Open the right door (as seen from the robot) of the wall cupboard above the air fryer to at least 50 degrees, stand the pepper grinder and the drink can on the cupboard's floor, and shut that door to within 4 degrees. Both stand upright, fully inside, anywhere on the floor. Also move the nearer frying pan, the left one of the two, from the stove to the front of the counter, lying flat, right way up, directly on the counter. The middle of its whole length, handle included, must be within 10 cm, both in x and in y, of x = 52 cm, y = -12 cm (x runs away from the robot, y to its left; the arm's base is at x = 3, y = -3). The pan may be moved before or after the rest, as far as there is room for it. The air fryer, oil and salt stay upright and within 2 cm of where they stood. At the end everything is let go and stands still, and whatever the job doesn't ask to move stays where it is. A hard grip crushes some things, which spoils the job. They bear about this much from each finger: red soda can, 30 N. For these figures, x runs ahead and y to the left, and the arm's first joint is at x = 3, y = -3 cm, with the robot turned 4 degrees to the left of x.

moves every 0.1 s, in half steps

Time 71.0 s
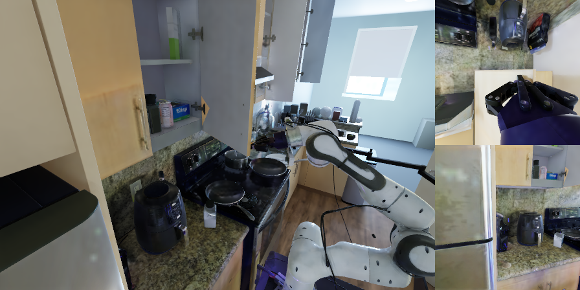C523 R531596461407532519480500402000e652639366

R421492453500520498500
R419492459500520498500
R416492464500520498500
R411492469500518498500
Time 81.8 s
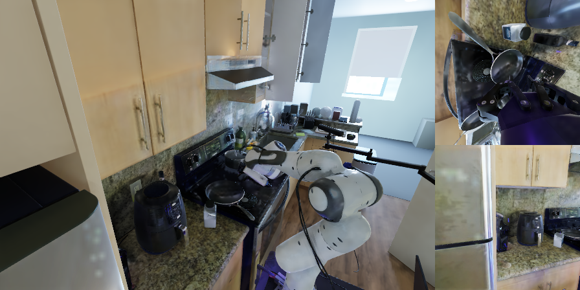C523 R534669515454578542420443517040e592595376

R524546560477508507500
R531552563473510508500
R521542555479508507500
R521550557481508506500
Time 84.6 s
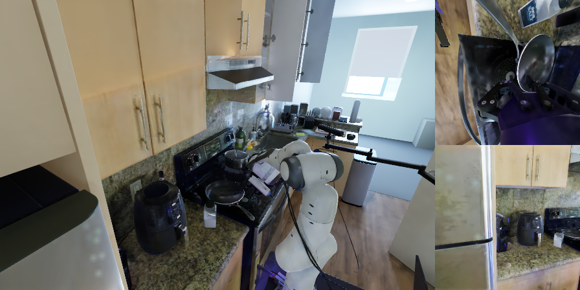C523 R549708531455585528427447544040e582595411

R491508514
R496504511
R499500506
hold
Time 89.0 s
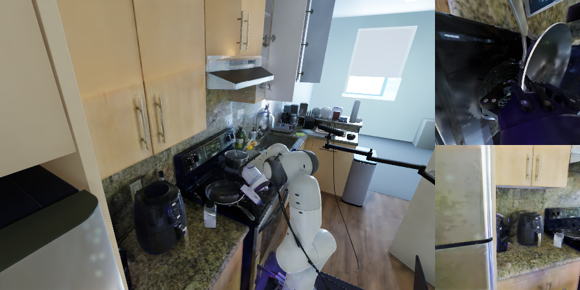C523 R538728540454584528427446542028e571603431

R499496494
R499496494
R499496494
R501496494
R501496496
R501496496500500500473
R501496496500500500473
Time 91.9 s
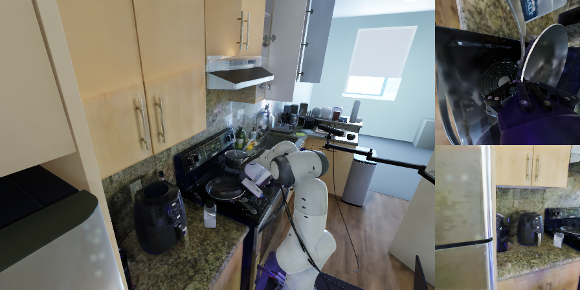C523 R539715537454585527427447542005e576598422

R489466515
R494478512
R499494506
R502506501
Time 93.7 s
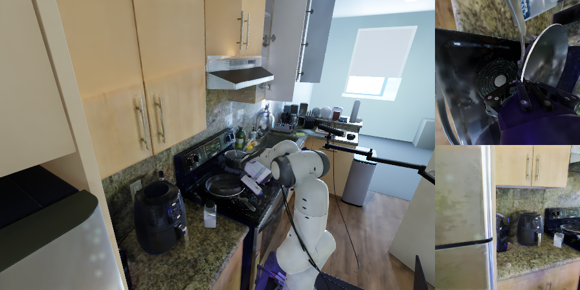C523 R538712539453584527428446543005e576598421

R499498504
hold
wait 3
R506488488500508500495
R509474477500516502495
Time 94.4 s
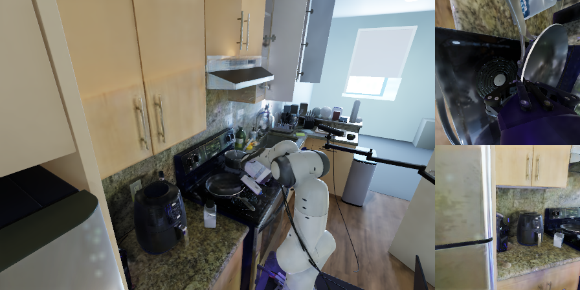C523 R538711539454584528428446544005e576597420

R517454457500530502495
R522434433500540502495
R525416412501548504495
R524404400501550506495
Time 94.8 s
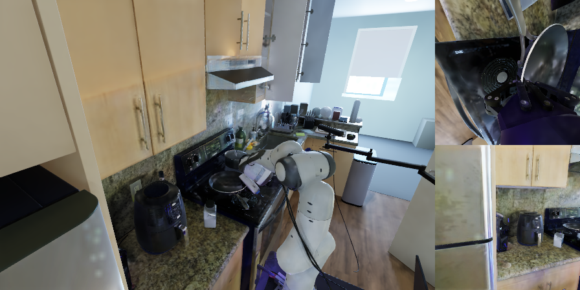C523 R540705536462585537438447558005e579595412

R527402393501552506495
R530406392503552505495
R530418390505552503495
R528428391504554501495
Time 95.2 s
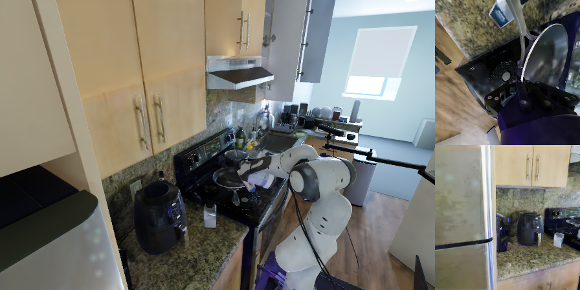C523 R541693524470584545457446572005e584593393

R526452416506538499495
R517462416506536499495
R511470413505538497495
R511476422503534497495
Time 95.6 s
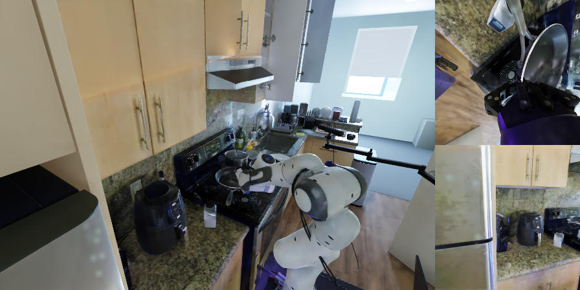C523 R540689513479584550472446579005e582595377

R503480415505534495495
R500480410505534495495
R499482408507536494495
R497484406507538494495
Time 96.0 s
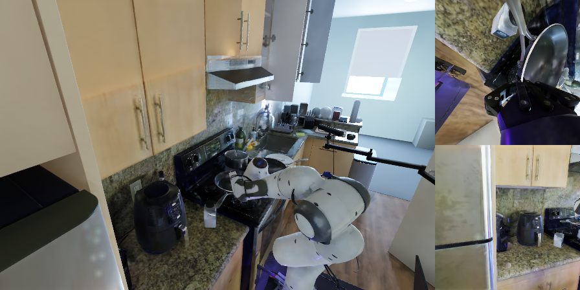C523 R534689500487585551485448584005e577600362

R497486406509538494495
R498486410509538494495
R510482436511528495495
R509482440511528495495
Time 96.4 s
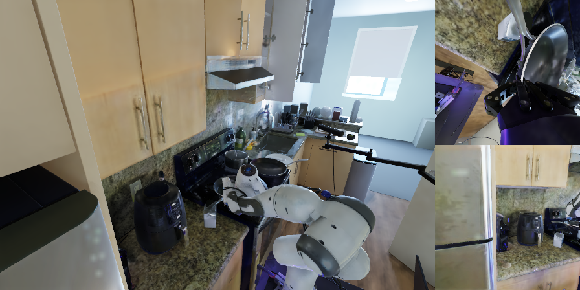C523 R529690487497586552496448586005e574608348

R504482439512530497495
R492486428510532500495
R495484444510526500495
R490482439510524500495
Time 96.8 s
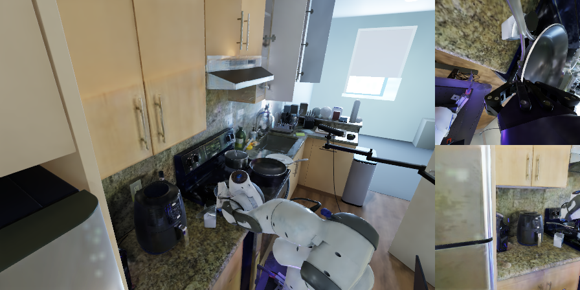C523 R525692477506585552507448585005e573616339

R485478436511526502495
R479480427509530502495
R485478446509524502495
R483478444511524502495
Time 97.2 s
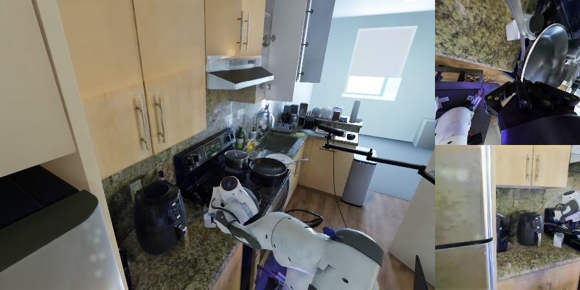C523 R520693466512585551517448583005e574623332

R483478442511526502495e495580444
R478482433508530500495
R475488428508532500495
R473490428510532500495
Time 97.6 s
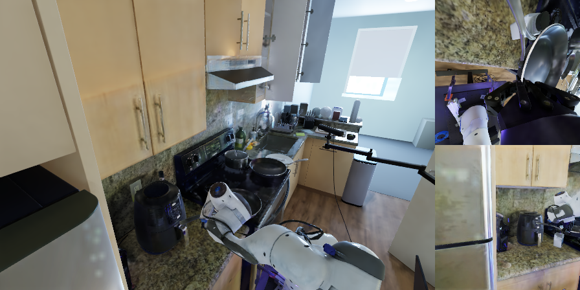C523 R515695455519585548529448580005e573629327

R474496434510530500495e478594450
R478502439510528500495e470602450
R484512457510524500495
R493520477512522497495
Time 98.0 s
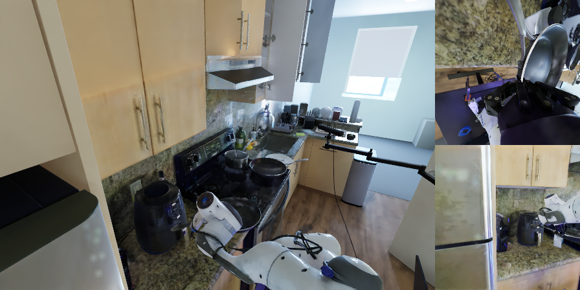C523 R508700442525586545539448576005e572637323

R496528491512518497495e450612462
R497534495510518498495e449616465
R499538504510514498495
R502538516514512497495
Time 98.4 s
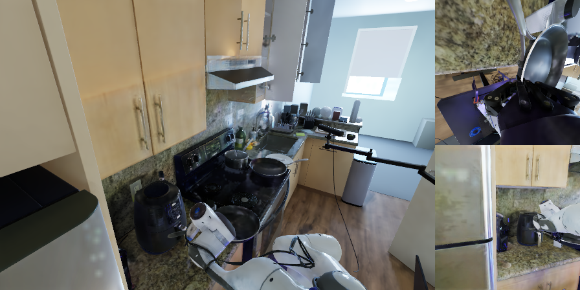C523 R505708437528586543544449574005e567644320

R505540519514510497495e460614477
R505542519510508498495e466608479
R505534523510506500495
R507524529512504497495
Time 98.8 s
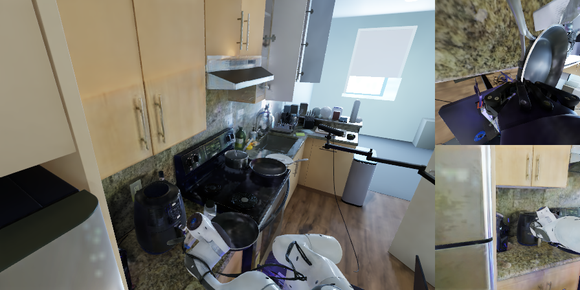C523 R503720436530585542546448572005e562654318

R507518529512504497495
R504516528510502500495e482572492
R502514528511502502495e484568493
R503514530511502502495
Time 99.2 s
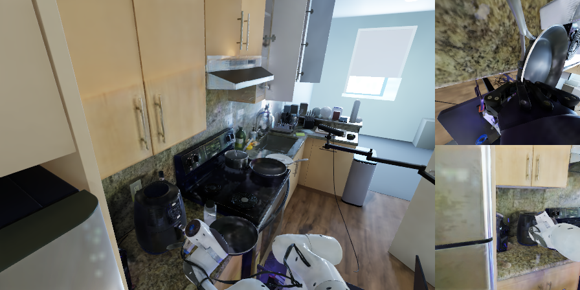C523 R502727436531585542546448572005e560659318

R504508534510502500495
R504504536511502502495
R502502536511502502495
R500502537511502502495
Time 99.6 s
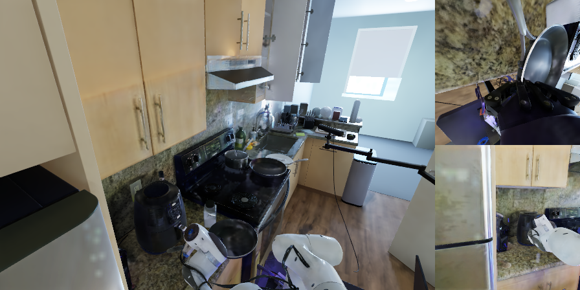C523 R502733436532585542546448571005e558662318

R500504537511500502495
R498508537511500502495
R499510539511500504495
R501510539513500503495e487550499
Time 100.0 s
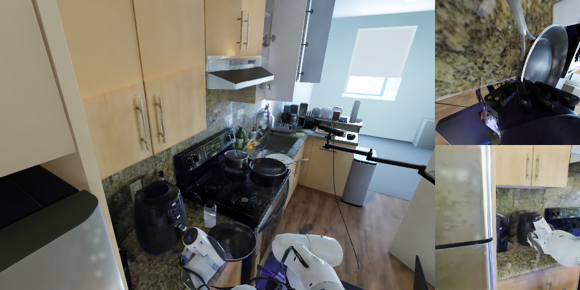C523 R500738436532585541546448572005e556663318

R503502538513500503495
R505496538513500501495
R505490538513500501495
R504490536511500502495
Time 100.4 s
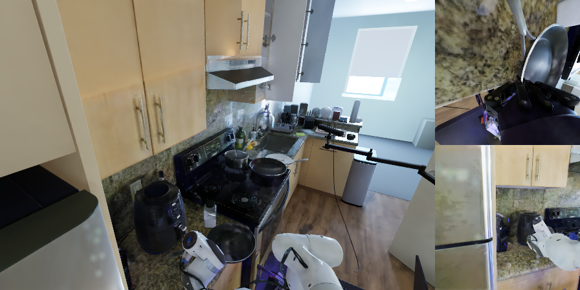C523 R500742437532584543546446571005e555665318

R506494534509500504495
R505496532507500504495
R507500529507500503495
R508498527
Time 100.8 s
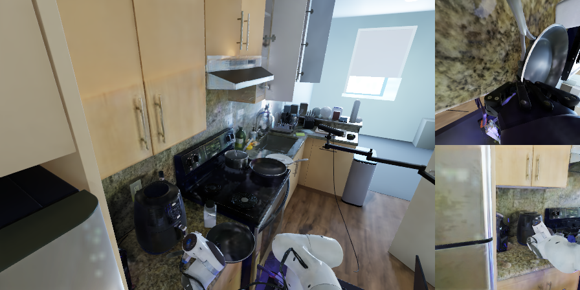C523 R500743438532583545546445569005e554667318

R509496522
R509492522
R509490521
R509490521
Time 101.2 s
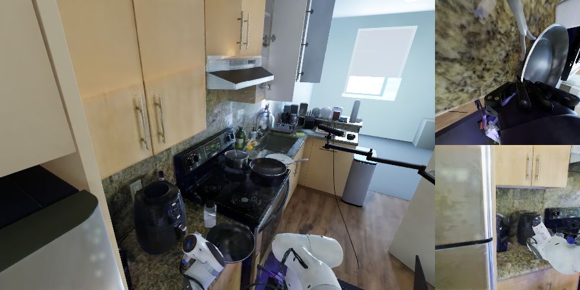C523 R500744439532583546546444569005e554668318

R509490521
R509490521
R510490516
R511490510
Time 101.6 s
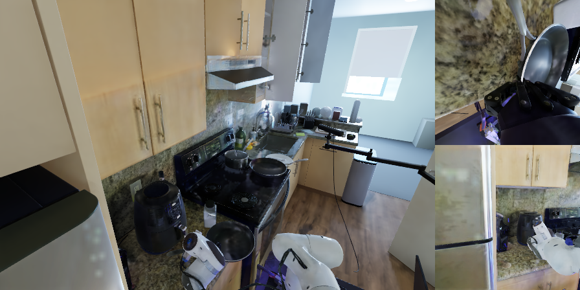C523 R500744441532583546547444568005e553670319

R509490504
R506490499
R503490497
R501492496
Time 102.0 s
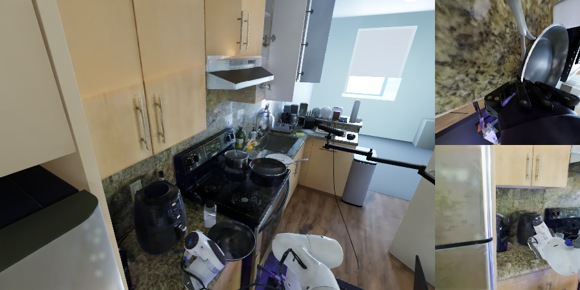C523 R501744442532583546547444569005e553670319

R501492496
R501492498
R502494500
R502496501
